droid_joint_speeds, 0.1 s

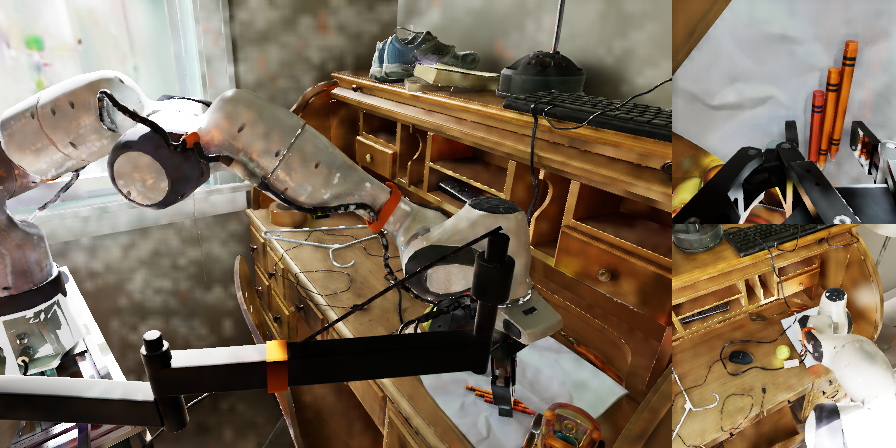R joints -49 67 6 -58 -9 136 20, 571 -593 186, 10 -16 -98, 88 48 1, 45. Camera 11 -854 751, 57 71 -41, 78 -62 0

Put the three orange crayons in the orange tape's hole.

[-0.02, -0.13, 0.01, -0.15, 0.02, -0.03, 0.02, 0.49]
